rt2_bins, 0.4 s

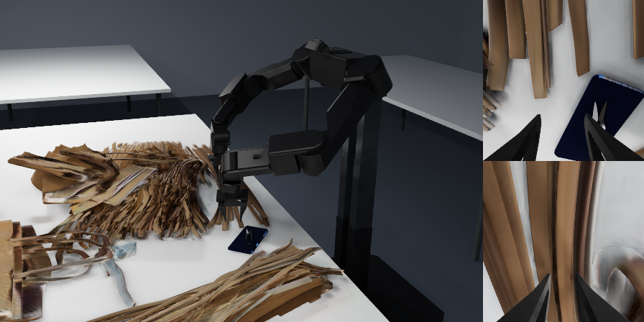R 372 -243 28, 2 12 -99, 99 -13 0, 27. L 467 179 56, -4 -6 -100, -94 34 2, 46. Camera 982 1691 839, -32 -88 -34, -94 34 0

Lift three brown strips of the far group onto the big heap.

0 128 128 125 128 128 128 186 134 102 114 159 115 125 139
